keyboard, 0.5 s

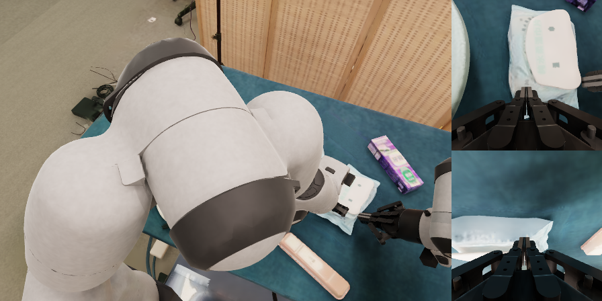R 365 761 290, -49 75 44, -66 1 -75, 1. L 276 771 338, 42 87 25, 74 -17 -66, 1. Camera 823, 0 83 55, 100 0 0

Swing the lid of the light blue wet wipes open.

R> d2 f9 x1 L> x1
